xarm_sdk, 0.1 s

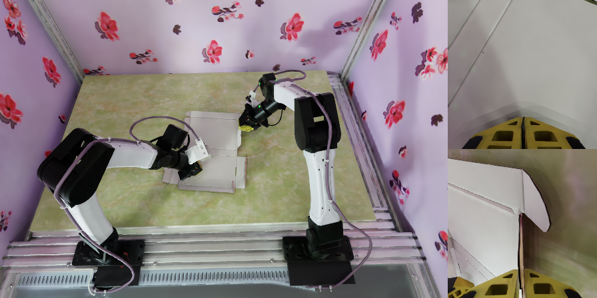R 443 -107 35, -2 63 -78, 3 -78 -63, 1. L 283 49 15, 22 -54 -81, -93 -35 -2, 0. Camera -181 -34 848, 54 0 -84, -2 -100 -1
right.set_servo_cartesian([443.4, -106.7, 34.8, -141.1, -0.2, 1.8])
right.set_gripper_position(11)
left.set_servo_cartesian([283.2, 48.7, 15.0, -178.8, -35.8, -69.9])
left.set_gripper_position(0)

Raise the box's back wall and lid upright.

right.set_servo_cartesian([437.9, -100.4, 78.4, -145.1, -21.0, 2.5])
right.set_gripper_position(1)
left.set_servo_cartesian([277.0, 54.6, 6.5, -179.9, -33.8, -69.3])
